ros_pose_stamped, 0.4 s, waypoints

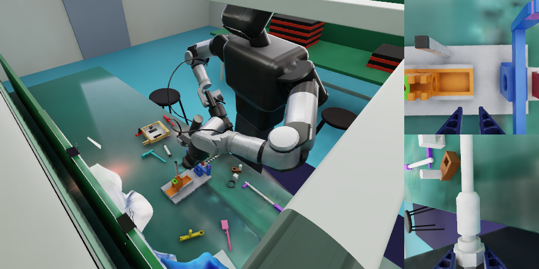R 63 -38 53, 10 81 -57, 11 -58 -81, 27. L 357 44 122, 8 -39 -92, -98 -20 0, 18. Camera 644 618 871, -39 -65 -65, -86 51 0
right_pose: {position: {x: 0.0627, y: -0.0376, z: 0.0526}, orientation: {x: -0.886, y: -0.027, z: -0.071, w: 0.458}}
right_gripper: {position: 0.0266}
left_pose: {position: {x: 0.3572, y: 0.0444, z: 0.1225}, orientation: {x: 0.759, y: -0.619, z: 0.156, w: 0.127}}
left_gripper: {position: 0.0179}

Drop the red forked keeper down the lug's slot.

right_pose: {position: {x: 0.0628, y: -0.0378, z: 0.0523}, orientation: {x: -0.885, y: -0.027, z: -0.072, w: 0.458}}
right_gripper: {position: 0.0000}
left_pose: {position: {x: 0.2957, y: 0.0283, z: 0.1242}, orientation: {x: 0.759, y: -0.617, z: 0.165, w: 0.128}}
left_gripper: {position: 0.0166}
